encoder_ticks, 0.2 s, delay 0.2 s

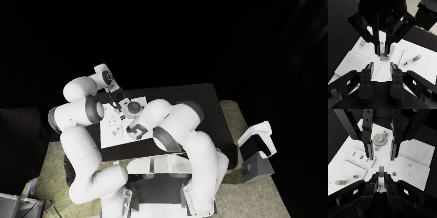R joints 52 22 -11 -128 -11 180 -25, 488 189 136, 41 28 -87, 56 -83 0, 11. L joints 20 31 -18 -98 -9 98 106, 534 219 155, -48 -33 -81, -57 82 1, 36. Camera -175 -33 1194, 55 -3 -83, -6 -100 -1
2644,2303,1921,586,1921,4098,1762,11,2274,2406,1841,932,1946,3159,3249,36

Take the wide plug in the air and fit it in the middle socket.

2644,2305,1921,586,1921,4099,1762,0,2275,2405,1840,929,1945,3161,3249,36
